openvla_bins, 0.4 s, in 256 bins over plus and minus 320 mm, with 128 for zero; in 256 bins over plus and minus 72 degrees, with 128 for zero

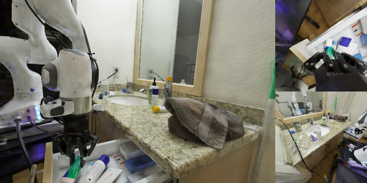R -191 226 432, -4 99 14, 100 5 -3, 29. Camera 208, 6 -99 -14

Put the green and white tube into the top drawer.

128 128 128 128 128 128 123
